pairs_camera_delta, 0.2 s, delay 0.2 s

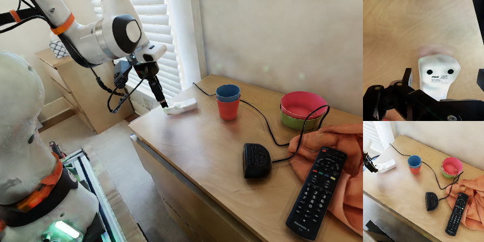R -68 -75 731, 32 72 62, -26 -56 79, 88. Camera 441, -18 -77 -61

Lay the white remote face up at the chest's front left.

position x=+17 y=+38 z=+29 rotation rx=+0.2 ry=+0.3 rz=-0.3
